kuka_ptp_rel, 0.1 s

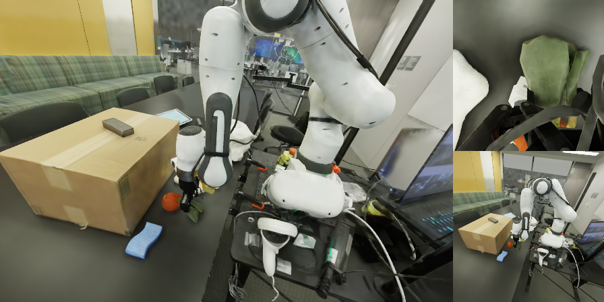R joints 22 45 -1 -139 3 184 6, 397 144 43, -1 -1 -100, -20 98 0, 52. Camera 193 564 614, 17 -83 -53, -95 -29 15

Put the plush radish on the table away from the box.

PTP_REL {A1 -0.02, A2 -0.01, A3 0.03, A4 0.00, A5 0.28, A6 -0.01, A7 -0.22}
GRIP(12.1)
